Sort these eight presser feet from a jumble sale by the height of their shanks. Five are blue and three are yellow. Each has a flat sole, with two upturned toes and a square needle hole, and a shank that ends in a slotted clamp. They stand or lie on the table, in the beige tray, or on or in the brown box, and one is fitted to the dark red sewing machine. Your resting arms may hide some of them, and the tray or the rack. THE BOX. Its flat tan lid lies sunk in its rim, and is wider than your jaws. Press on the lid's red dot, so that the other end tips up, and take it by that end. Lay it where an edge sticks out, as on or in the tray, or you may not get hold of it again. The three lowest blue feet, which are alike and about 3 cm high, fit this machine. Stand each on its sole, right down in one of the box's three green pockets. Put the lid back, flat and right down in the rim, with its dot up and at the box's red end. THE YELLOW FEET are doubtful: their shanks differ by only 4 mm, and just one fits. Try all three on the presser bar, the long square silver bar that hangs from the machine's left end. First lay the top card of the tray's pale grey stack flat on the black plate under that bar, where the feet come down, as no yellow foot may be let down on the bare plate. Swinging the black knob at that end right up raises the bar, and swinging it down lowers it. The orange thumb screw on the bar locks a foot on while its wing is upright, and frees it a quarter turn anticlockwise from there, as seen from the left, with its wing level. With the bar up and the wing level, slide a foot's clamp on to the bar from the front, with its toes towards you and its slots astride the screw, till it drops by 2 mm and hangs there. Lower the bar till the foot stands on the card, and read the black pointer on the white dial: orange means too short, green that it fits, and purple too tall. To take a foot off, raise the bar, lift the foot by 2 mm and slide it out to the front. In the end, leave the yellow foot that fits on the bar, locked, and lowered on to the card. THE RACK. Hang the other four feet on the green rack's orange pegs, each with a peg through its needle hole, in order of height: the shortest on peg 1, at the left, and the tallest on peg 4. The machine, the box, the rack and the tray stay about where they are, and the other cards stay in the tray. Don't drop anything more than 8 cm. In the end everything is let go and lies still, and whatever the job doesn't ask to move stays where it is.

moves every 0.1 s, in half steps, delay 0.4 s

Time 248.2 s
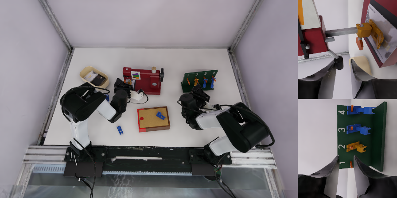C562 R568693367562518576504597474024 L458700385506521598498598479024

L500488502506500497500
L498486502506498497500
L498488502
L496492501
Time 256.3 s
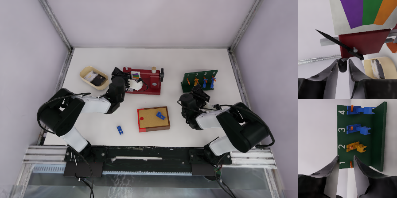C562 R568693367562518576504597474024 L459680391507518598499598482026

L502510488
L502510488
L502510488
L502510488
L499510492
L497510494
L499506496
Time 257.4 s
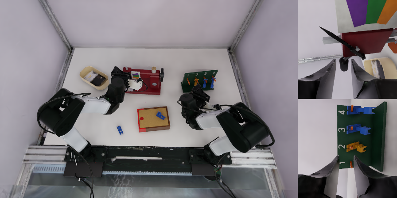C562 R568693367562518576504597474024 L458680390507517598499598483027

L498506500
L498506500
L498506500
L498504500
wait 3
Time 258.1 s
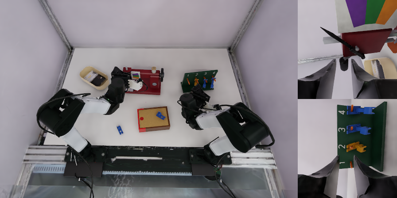C562 R568693367562518576504597474024 L459680389508518598499598482027

hold
hold
L498496484
L497492465
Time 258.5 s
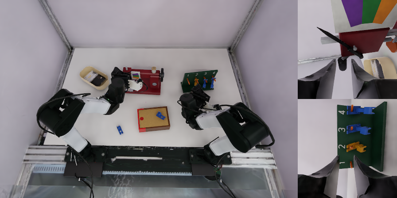C562 R568693367562518576504597474024 L459681389508518598499598482027

L489490444497496494500
L485488435495492489500
R486500498493494493500 L467496447489482476500
R472500496486488484500 L451508461482474465500
R452500496477480475500 L441520472477468459505
R440498496472474468500 L441528472474468456505
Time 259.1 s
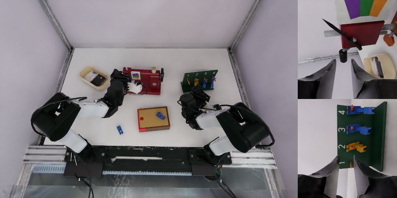C562 R568693367562518576504597474024 L458678383509518598500598482027

R429498501469472463500 L439528476474466454500
R425500502467470459500 L438522478474466454500
R417506503467470457500 L442516478474466452500
R415510501466470455500 L446508479476466450500
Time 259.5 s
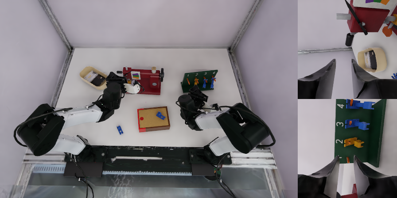C562 R563694366557519580514594468024 L454677376504523597518596477031

R409516502466470453500 L452506479477466448500
R409518504466470453500 L457508478477468448500
R437516502475478462500 L470510486481478461500
R437516502477480463500 L472510484483478463500
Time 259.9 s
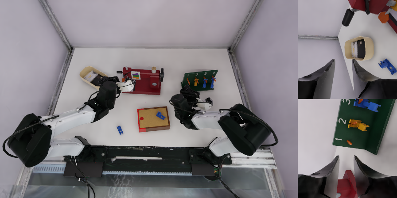C562 R550693367548520585534586461024 L445679372496534594541586471031

R433516503477478463500 L472510484483480463500
R435510505480480467500 L477502489486482468500
R427508506482478467495 L475496489487480464505
R425510504481478465495 L475496489485480462505
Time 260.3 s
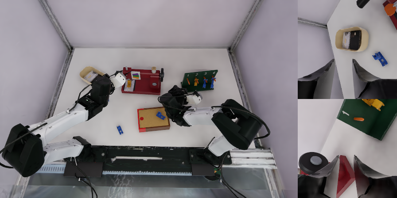C562 R539695368541523588552573457024 L439680369492543590560574470031

R427512504482478467500 L477496491486480466500
R419512505482478467500 L475496489487480464500
R421514505482476465500 L478498485487480464500
R424512508482478467500 L478496487486482466500
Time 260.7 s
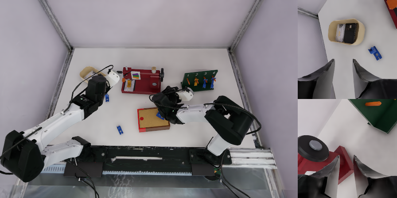C562 R528696369535524590566562457020 L434681366491551586573562471035

R418512507482476465500 L476494487487480464500
R414512509482476465500 L477494489487482462500
R416514509484476466500 L479494489487482464500
R414516509485476464500 L480494487487482464500
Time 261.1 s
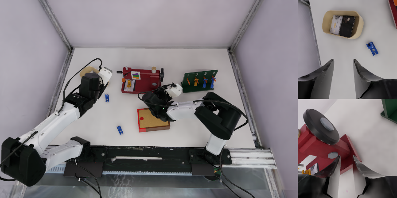C562 R515698370529526592578550461019 L429681364490557581584549475035

R414516509485474464500 L484492488487484464500
R414512509487476464500 L484492488489484464500
R410512510487474464500 L482492487487482464500
R410514510487474464500 L482492485487482464500
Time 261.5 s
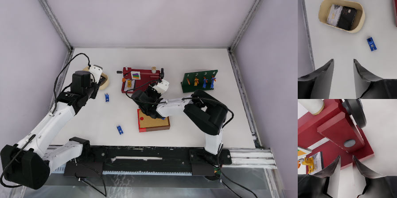C562 R503699373523528593587537467019 L424681361491564577592535481035

R414514511487474464500 L482492487487484464500
R418514509486476466500 L485494490488486466500
R428512508488478468500 L491496491490488470500
R437510506490480470500 L497496496491492475500
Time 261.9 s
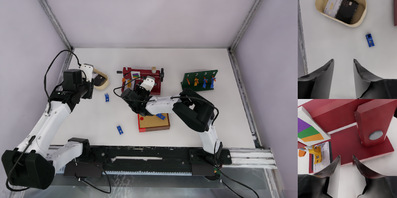C562 R489701375517530594594523476019 L420681359494569572597520489035

R449510503491482475500 L498496498493494479500
R464508499493486479500 L498494502494494483500
R473508504494490483500 L501494506496496487500
R477506509496492487500 L503492508497498490500
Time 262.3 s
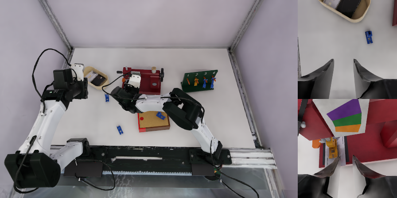C562 R477702378512532594598510484019 L417681356498573568600507496035

R478504511495492489500 L501492510499498492500
R484506512497494492500 L499492510499498494500
R490504515497496494500 L499490510
R494502515 L499492510
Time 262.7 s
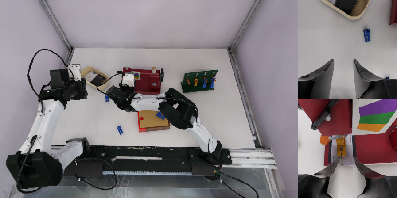C562 R473704379510533594599502488019 L417681355501575567600502497035

R496502518 L499496504
R497502520
R499502520
R500500518
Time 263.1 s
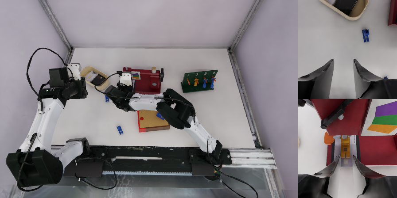C562 R471705380509534594600499490019 L416680356502575567600500497035

R498496514
R494494511
R494492511
R497494510
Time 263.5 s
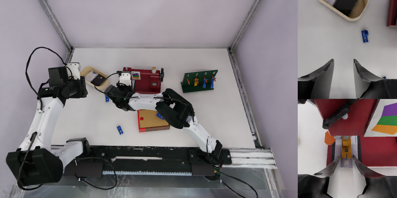C562 R471706381509535593600498491019 L416680356502575566600499498035

R499496508
R501500504
hold
hold
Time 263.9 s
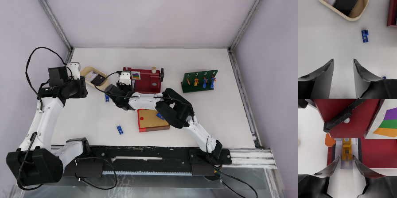C562 R470705382509535593600498491019 L416680356502575566600499498035

hold
R498500502502500502504
R499500506
R501500510
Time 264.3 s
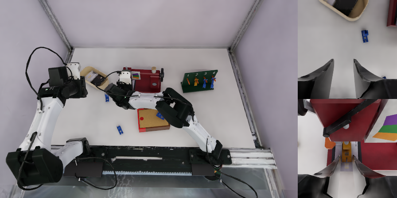C562 R471706382509535593600498491019 L416680356502575566600499498035

R500502512
R502502514
R500502516
R500498516
R498496516
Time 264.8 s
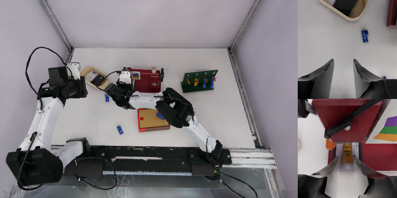C562 R470705383509534593600498491023 L416680356502575566600499498035

R498496514
R498496514
R498496514
R498496514
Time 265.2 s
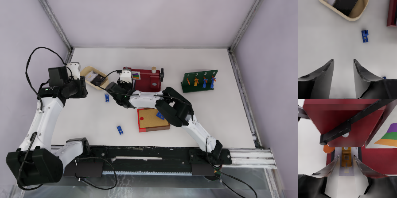C562 R471706385509535593600498491023 L416680356502575566600499498035

R498496512
R499496508
R497496504
R497496504
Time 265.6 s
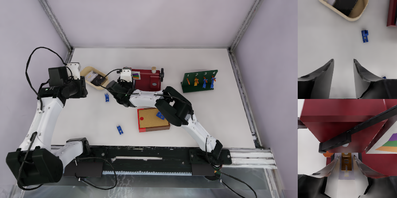C562 R471706387509535593600498491023 L416680356502575566600499498035

R498496502
R498496502
R498496502
hold
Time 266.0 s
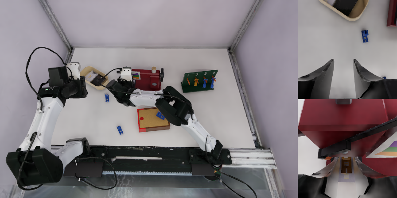C562 R471706388509535593600498491023 L416680356502575566600499498035

hold
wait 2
R500500500500502500477
R500500500500502500477
R500502500500500500487
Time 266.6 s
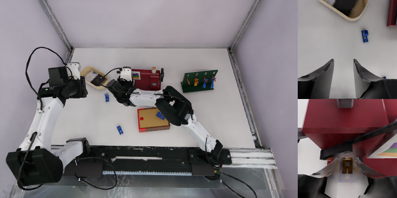C562 R471706388509534594600499491023 L416680356502575566600499498035

R502500500500502500487
R502502500500502500487
R502496500
R500492498
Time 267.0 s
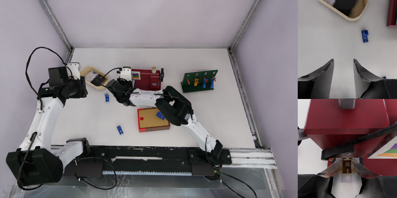C562 R471706388508534593600499491014 L416680356502575566600499498035

R500492498
R500494498
R500494500
R500494500
R500494500
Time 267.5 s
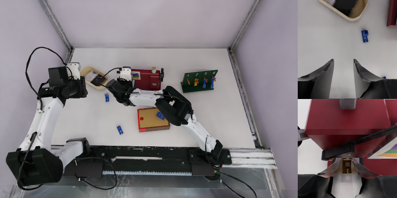C562 R471706388509535593600498491014 L416680356502575566600499498035

R500494498
R500494498
R500494500
R500494500
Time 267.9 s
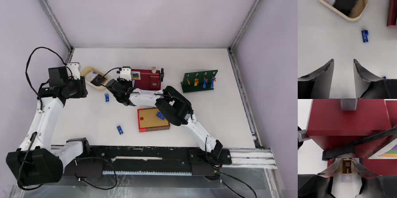C562 R471706388509535593600498491014 L416680356502575566600499498035

R500496500
R500496498
R502496500
R502496500
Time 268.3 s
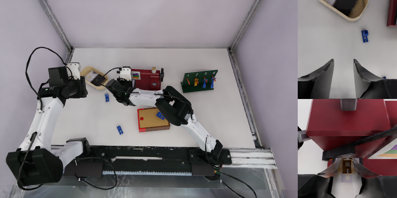C562 R471706388509535593600498491014 L416680356502575566600499498035

R501496496502500500490
R497496490
R500496488
R502496488
R500498484
R501498480
R500498474
R500500470
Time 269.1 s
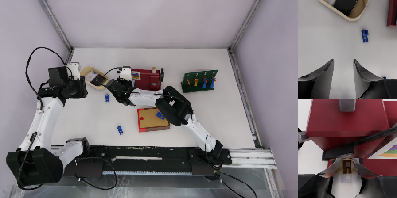C562 R471705388509535593600499491014 L416680356502575566600499498035

R500500468
R500498472
R501498476
R503496480
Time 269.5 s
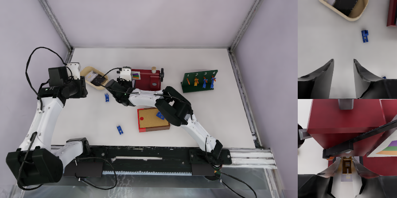C562 R470705387510534594599499489014 L416680356502575566600499498035

R504496482
R504496482
R502494482
R500490486
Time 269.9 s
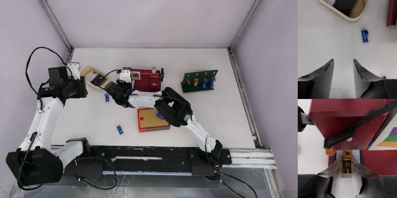C562 R470706386511533594599499489014 L416680356502575566600499498035

R497486492
R499486496
R502496500
R504506501
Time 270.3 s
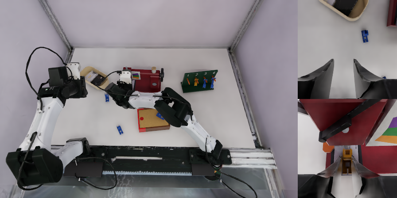C562 R471707384510534593599498490014 L416680356502575566600499498035

R504510501
R502510500
R502508500
R502508500
